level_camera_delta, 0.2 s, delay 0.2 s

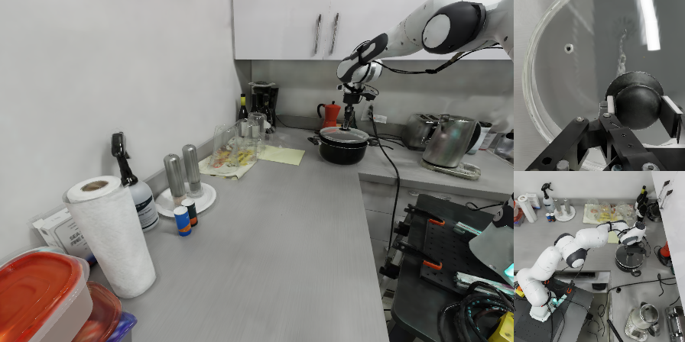R 466 308 1074, 0 100 0, -41 0 -91, 45. Camera 494, 0 48 88, 100 -1 0

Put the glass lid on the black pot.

R505523502500500500461
